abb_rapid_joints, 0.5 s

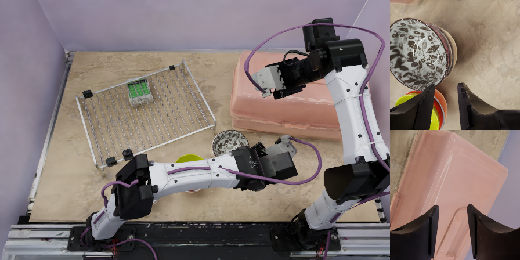R joints 8 96 113 -82 -28 -102, 365 -204 295, 30 53 -80, 82 29 50, 36. L joints -78 121 109 -57 -35 -15, 187 -123 135, 61 -16 -77, -68 -61 -41, 31. Camera -148 5 966, 48 2 -88, 0 -100 -2
T_ROB_R: MoveAbsJ [7.6,95.7,113.0,-81.6,-28.2,-102.1], vmax, fine, tool0;
T_ROB_R: g_MoveTo 35.8;
T_ROB_L: MoveAbsJ [-77.6,121.3,109.5,-56.7,-35.4,-15.3], vmax, fine, tool0;
T_ROB_L: g_MoveTo 31.0;

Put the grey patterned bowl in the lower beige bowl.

T_ROB_R: g_MoveTo 35.9;
T_ROB_L: MoveAbsJ [-74.2,123.2,105.0,-46.0,-33.6,-11.9], vmax, fine, tool0;
T_ROB_L: g_MoveTo 31.7;
